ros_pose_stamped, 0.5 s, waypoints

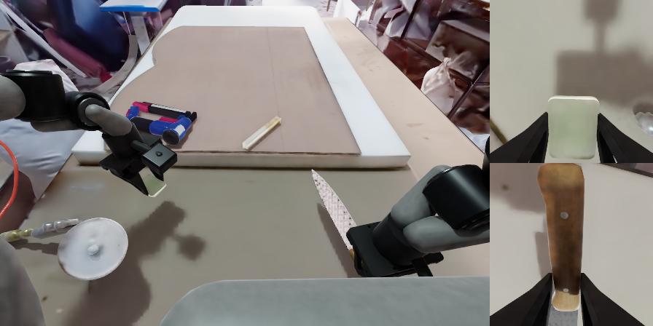R 211 -137 101, 5 2 -100, -20 98 1, 24. L 389 251 97, -13 -21 -97, -84 54 0, 39. Base. Camera 64 61 492, 70 -1 -72, -2 -100 0
right_pose: {position: {x: 0.2110, y: -0.1368, z: 0.1010}, orientation: {x: -0.101, y: 0.994, z: 0.007, w: 0.028}}
right_gripper: {position: 0.0237}
left_pose: {position: {x: 0.3894, y: 0.2510, z: 0.0974}, orientation: {x: 0.475, y: -0.871, z: 0.061, w: 0.107}}
left_gripper: {position: 0.0391}
base: {forward: 0.0000, left: 0.0000, turn_left: 0.000}

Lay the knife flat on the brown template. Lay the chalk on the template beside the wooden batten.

right_pose: {position: {x: 0.4078, y: -0.1178, z: 0.1005}, orientation: {x: 0.078, y: 0.997, z: -0.004, w: 0.023}}
right_gripper: {position: 0.0000}
left_pose: {position: {x: 0.5087, y: 0.1851, z: 0.0980}, orientation: {x: 0.564, y: -0.816, z: 0.072, w: 0.102}}
left_gripper: {position: 0.0000}
base: {forward: -0.0002, left: -0.0002, turn_left: 0.000}
